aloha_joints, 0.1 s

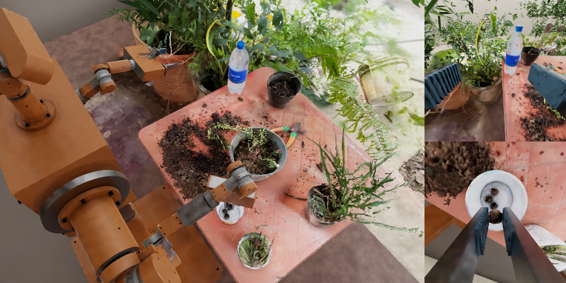R joints 110 -111 -85 -95 -24 113 -47, 354 -184 101, 0 0 -100, 64 -77 0, 17. L joints -70 -88 105 -138 22 50 -16, 473 399 282, 94 2 -34, 2 -100 -1, 88. Camera 67 -482 1189, 30 43 -85, 82 -57 0
[-1.220, -1.532, 1.834, -2.410, 0.380, 0.870, -0.284, 1.00, 1.928, -1.938, -1.477, -1.661, -0.414, 1.979, -0.825, 0.19]

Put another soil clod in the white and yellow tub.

[-1.220, -1.532, 1.834, -2.410, 0.380, 0.870, -0.284, 1.00, 1.914, -1.924, -1.449, -1.576, -0.391, 1.873, -0.819, 0.12]
